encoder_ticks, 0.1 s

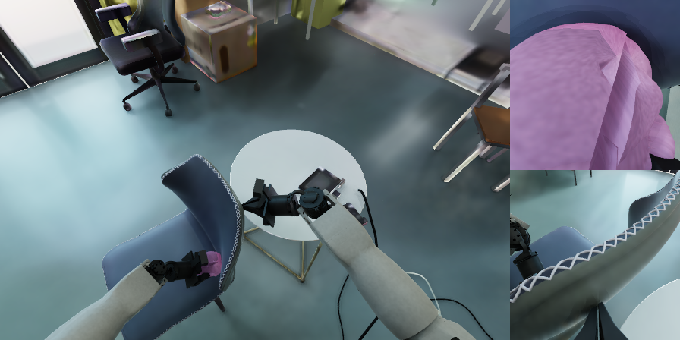R joints -11 -18 33 91 -2 -18 49, 518 87 786, 18 88 -43, 98 -21 0, 1. L joints 4 41 -43 -69 10 -11 37, 418 216 515, 26 -71 -65, -95 -32 -2, 50. Torso joints -313. Base. Camera 160 58 1455, 59 0 -80, 0 -100 0
1924,1838,2429,3086,2026,1846,2608,1,2089,2514,1557,1265,2165,1919,2466,50,-313,0,0,2048

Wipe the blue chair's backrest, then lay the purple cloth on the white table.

1924,1838,2429,3086,2026,1846,2608,2,2079,2518,1547,1259,2158,1918,2471,45,-313,0,0,2048
